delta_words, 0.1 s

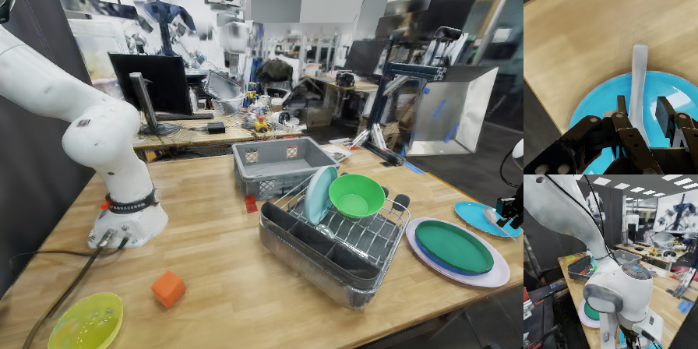R 806 489 481, 0 100 -2, -98 0 19, 33. Camera 536, 1 55 84, 100 -2 0

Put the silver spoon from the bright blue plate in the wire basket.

R right 3 down 18 away 10 tipaway 1 close 1
